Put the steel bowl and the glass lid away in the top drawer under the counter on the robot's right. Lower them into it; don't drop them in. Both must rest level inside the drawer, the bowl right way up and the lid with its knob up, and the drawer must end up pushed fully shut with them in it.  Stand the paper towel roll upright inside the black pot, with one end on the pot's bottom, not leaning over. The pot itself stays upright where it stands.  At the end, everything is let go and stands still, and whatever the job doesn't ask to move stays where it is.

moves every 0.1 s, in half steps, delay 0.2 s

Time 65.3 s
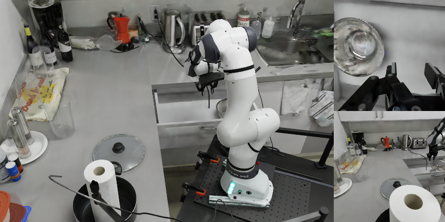C540 R555787624516599504404517479048e555653527

R430458427496482518500
R429460424496482518500
R429462424496480518506
R426464426497480516506
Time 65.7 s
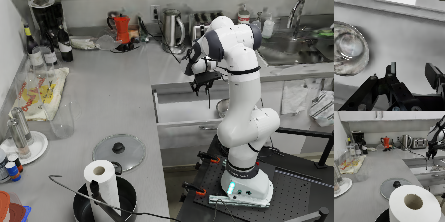C540 R545780613510599502405511470048e557645519

R426466426495480515505
R426466426495480513500
R426468426495480513500
R428468428498480512500
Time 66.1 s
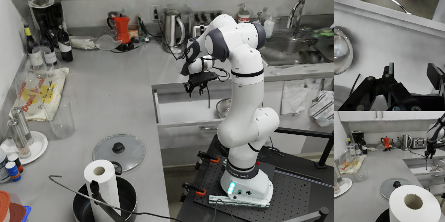C540 R535775603506600501407506463055e559641511

R428470428499480510500
R428472428499480508500
R428472426500480506506
R430474429500480506506
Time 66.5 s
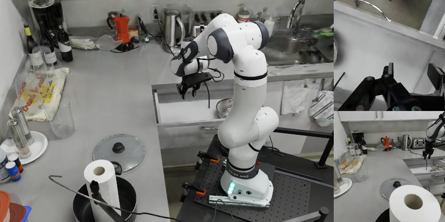C540 R526772595503600500410503456056e559638506

R431474429501482504506
R433476430501482504500
R433476430501484503500
R433476432501484503500
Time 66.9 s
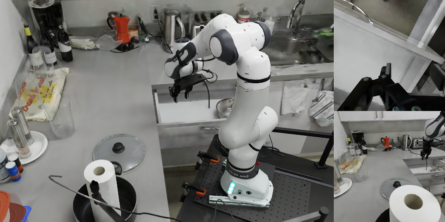C540 R515768585501600500415501447062e560635500

R433476432501484503500
R434478435501482503500
R436478435502482501506
R436480435502482501506
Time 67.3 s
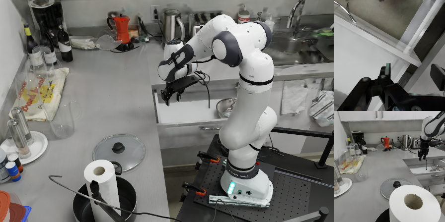C540 R504765573500600499420500440064e560633494

R434480435502484501500
R434480435502484501500
R433480436502484501500
R435480437502484501500
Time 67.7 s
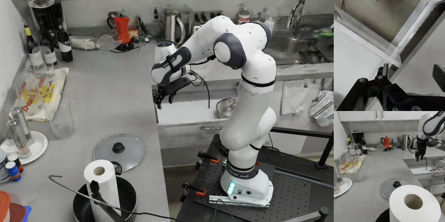C540 R495763565500600499425500434070e560633491

R433480438502484501500
R433480438502484501500
R430480440502484501500
R427478443502484501500
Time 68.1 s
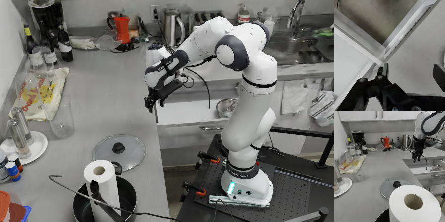C540 R485760555501600499431500428070e560632488

R424478444502484501500
R422480445499486502500
R422482445499486502500
R420484444499486502500
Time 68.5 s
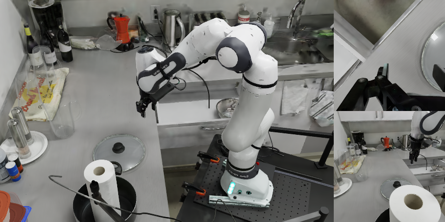C540 R475757543501600500437500422070e559632485

R418490444500486500500
R414494443500486500500
R412500444500488500500
R410506443498488499500
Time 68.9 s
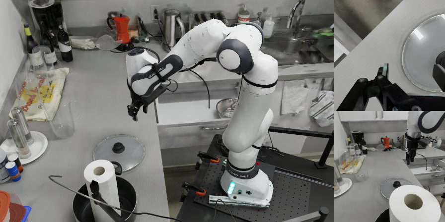C540 R465754533500600501443501418070e557632484

R410512443498488499500
R409516445497490501500
R428516462497492501500
R435522469497494501500
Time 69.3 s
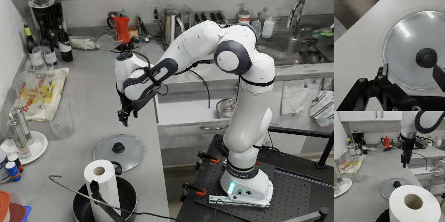C540 R457754525500600501447501415070e554633484

R441526475498494499500
R442526473497494501500
R447524477
R453526484
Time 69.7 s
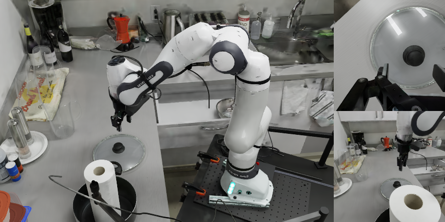C540 R449756518501600501450501413070e549635486

R459528490499496502500
R462528493
R462528493
R462526493500496506500
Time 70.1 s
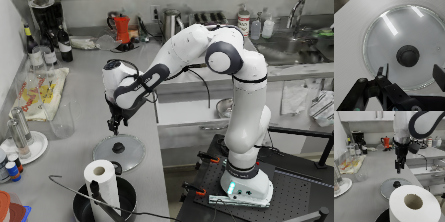C540 R446759515502600500452501413070e546636487

R460526494500496506500
R461526495500496506500
R461522495500498506500
R463518496500498506500
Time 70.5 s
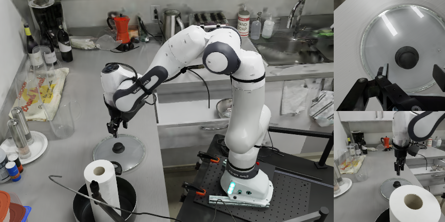C540 R446762514503600500453502412070e544637488

R465512498500498506500
R466510499499498508500
R466508499497498508500
R468508500497498508500
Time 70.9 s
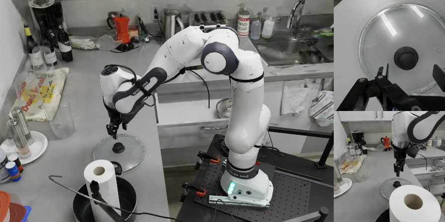C540 R445763514503600501453502412070e542638489

R475508500
R481508500
R489504500
hold
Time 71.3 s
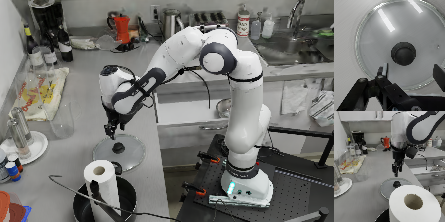C540 R442764514501600500453501412070e541638489

hold
R504496499
R504496499
R505498498
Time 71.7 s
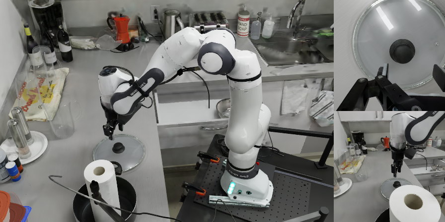C540 R440765514500600500453500412070e540639490

R505498498
R505498498
R505498498
R505498498
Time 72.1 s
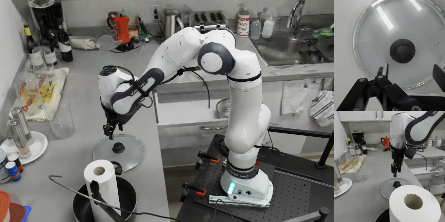C540 R440765514500600500454500411070e540639490

R505498498
R505498498
R505498498
R504498499
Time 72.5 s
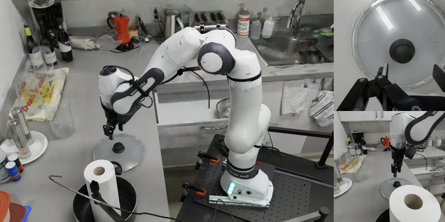C540 R440765514500600499454499411070e540639490

R504498499
R504498499
R504498499
R504500499
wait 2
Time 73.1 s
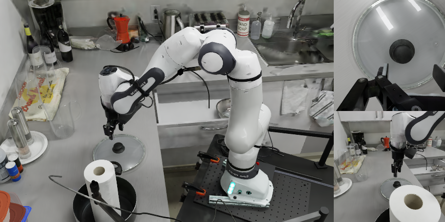C540 R441764514500600499454499411070e541639490

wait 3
R497518501
R497538503
R494556504
R491568507
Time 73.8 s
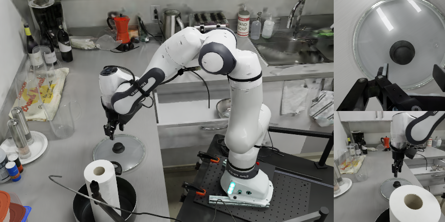C540 R441765514500600499454499411070e540639490

R488574511
R487574512
R485568512
R485562512
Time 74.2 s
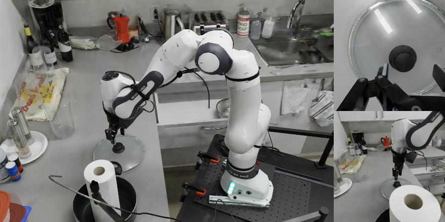C540 R442772513500600498453498412070e538641492

R486556510506500500500
R487550508506500500500
R485546507506500500500
R485542507506502500500
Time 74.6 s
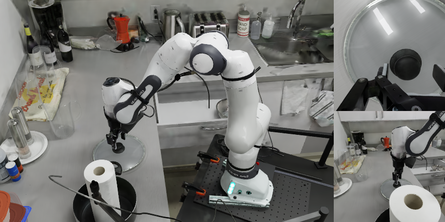C540 R442779514500600497454497411070e534643495

R485536507506502500500
R485532507506502500500
R483526507506502500460
R483520507506502500460
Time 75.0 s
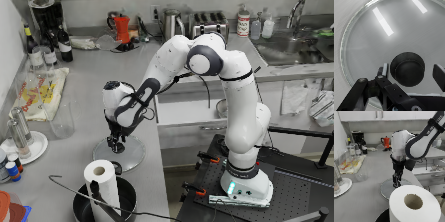C540 R442783514500600497454497411070e532645496

R483516507506502500460
R483514507508502501460
R483514507506502500460
R483514507506502500460
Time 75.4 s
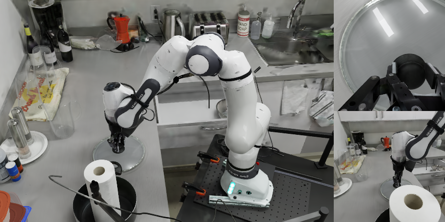C540 R442785514501600497455498411046e532646496

R485514507506504500460
R487514506
R490514505
R494512504
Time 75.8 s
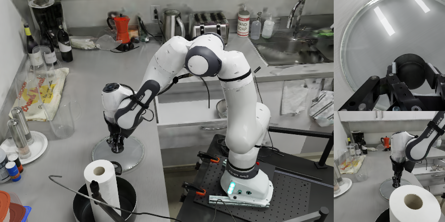C540 R441785514500600500454500411046e531646496

R496512505
R497494503
R497478503
R497448503
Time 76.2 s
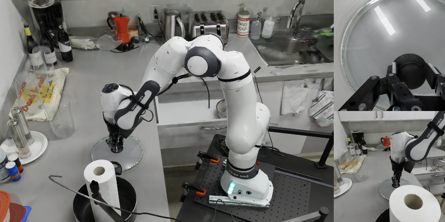C540 R441785514500600500454500411046e531646496

R497418501
R499386502
R503360499
R507378492
R511406487
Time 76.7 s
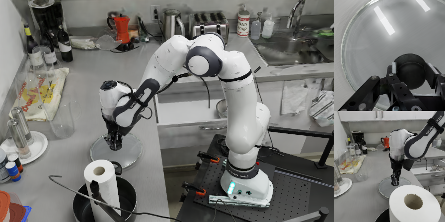C540 R439780516500600502453502412046e532645495

R515440486494496500490
R515462486494496500490
R517470487492496497490
R514472490494496498490
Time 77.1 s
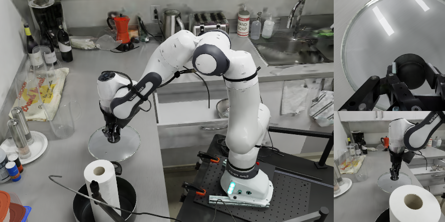C540 R438770516500600503452502412046e536641492

R511474493
R508482496
R505492498
R504500499
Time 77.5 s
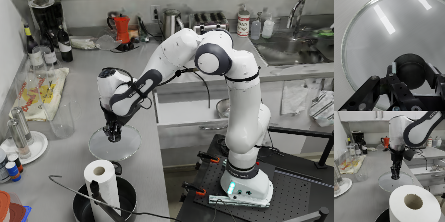C540 R440767515501600500453500412046e538640491

R502506501
R499506502
R495504502
R493502502
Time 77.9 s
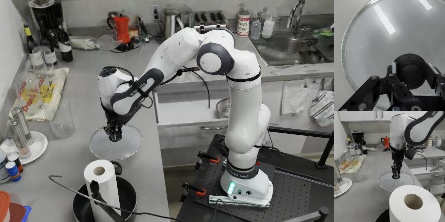C540 R441766514501600500454500411046e539639491

R493502502
R493502502
R507502522501504503490
R522502541501506503490
R540500563501510503490
R552500575501510503490
R559496580501512503490
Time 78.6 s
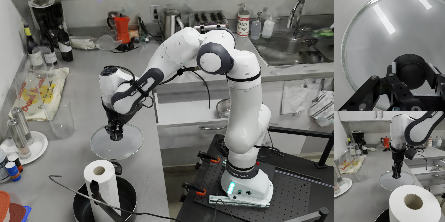C540 R442766517501600499452500412046e540639491

R562494577501514503490
R561492574503514503490
R562492572503516503490
R560492570503516503490
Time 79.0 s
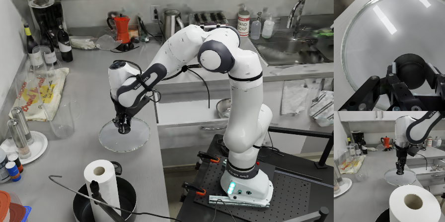C540 R450767529502600499446500416046e543639493

R560494570502516505490
R560494572502518505490
R559494574503518503490
R559494574503520503490
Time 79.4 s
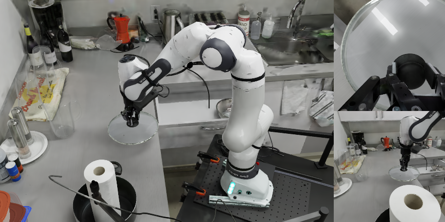C540 R459766541502600499440500420046e546637494

R559494574503520503490
R557494573503520503490
R557494573503520503490
R557496573503522503490
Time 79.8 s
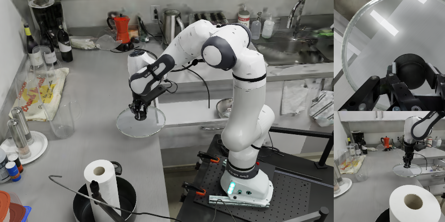C540 R468766552502600499432500427046e549637496

R557496573503522503490
R557496575503522503490
R554496576503522503490
R553496578503522503490
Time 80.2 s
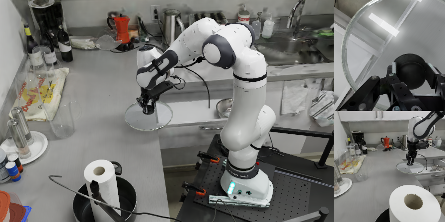C540 R477766563502600499424500435046e551637498

R551496579503522503490
R548498582503522503490
R546500586501522503490
R546504588502522501490
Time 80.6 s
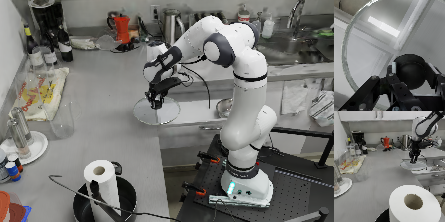C540 R485766572501600499418500443046e553637500

R545510590502522501490
R546514588500522500490
R546514588500522500490
R545516590500522500490
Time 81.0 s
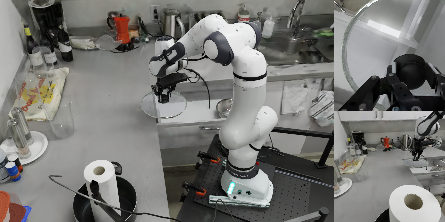C540 R495765585500600500411500454046e554638503

R547516590501522498490
R547518590499522497490
R547518589499520497490
R547520589499520497490
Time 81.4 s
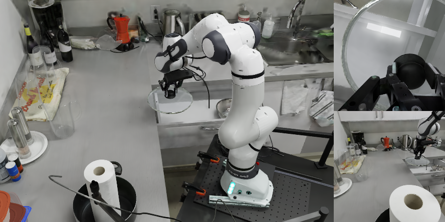C540 R502766595499600500407499463046e554640507

R548522587499520497490
R548526587498518499490
R550530587496518499490
R548536587497516497490
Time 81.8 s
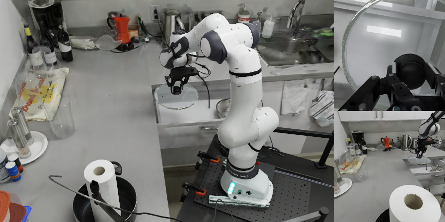C540 R511769607499600501404499473046e554643514

R548540587497514497490
R544552581499514497490
R539562575499512497490
R528580559499510497490
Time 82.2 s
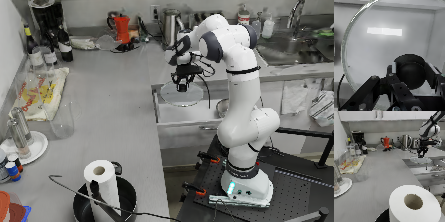C540 R518772617499600501402499481046e554647520

R518592546499508497490
R505602534
R498606529
R498606525
